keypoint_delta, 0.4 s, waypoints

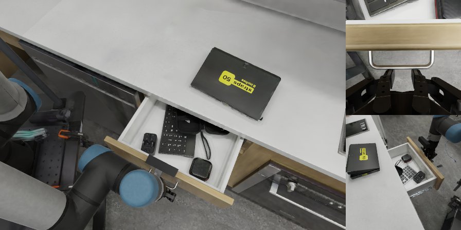R -49 766 118, 9 98 16, 89 -1 -45, 30. Camera 653, 0 89 45, 100 0 0

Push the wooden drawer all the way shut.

R513506529506497516506497516
